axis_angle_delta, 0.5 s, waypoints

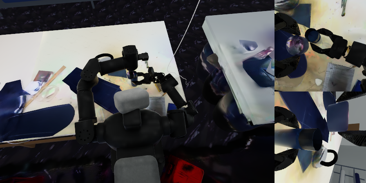R 518 -31 93, 31 89 -34, 95 -33 0, 59. L 475 -15 221, 0 0 -100, -100 -8 0, 62. Camera -186 -15 1210, 46 -3 -89, -10 -99 -2

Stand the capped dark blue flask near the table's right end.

right position: -1.9 1.3 0.4; rotation: 0.81 -0.52 0.28 0.8; gripper: 4.0
left position: 0.0 0.0 0.0; rotation: 0.24 -0.96 -0.13 0.1; gripper: 4.0
